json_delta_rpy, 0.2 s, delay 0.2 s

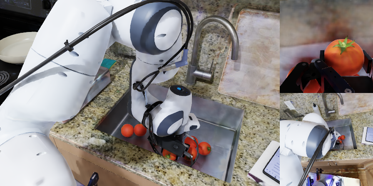R 462 -112 26, 0 0 -100, 2 100 0, 62. Camera -92 -307 825, 66 41 -63, 53 -85 0

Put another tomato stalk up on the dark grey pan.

{"arm": {"position": {"x": -2.9, "y": 20.7, "z": 38.7}, "grip": 0.25}}
